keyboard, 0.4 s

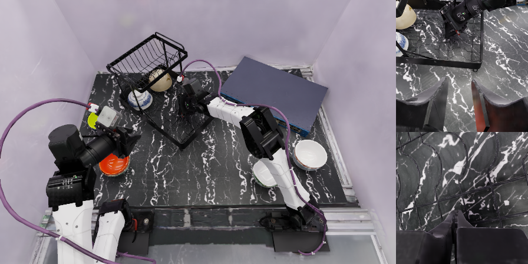R -102 814 590, -59 66 46, 78 33 53, 0. L -208 565 335, 54 27 80, 83 0 -56, 31. Camera 850, -2 86 51, 100 2 0

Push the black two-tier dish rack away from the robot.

R> d33 f2 s18 k2 q4 l14 L> x1
